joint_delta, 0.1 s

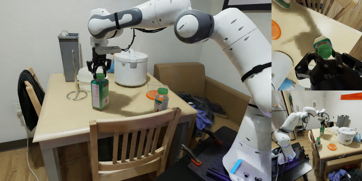R joints 12 47 5 -60 -3 106 16, 732 206 197, -3 3 -100, 0 100 3, 58. Camera -60 645 531, 67 -61 -42, -65 -76 5

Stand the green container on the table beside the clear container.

R506501492473486537506460
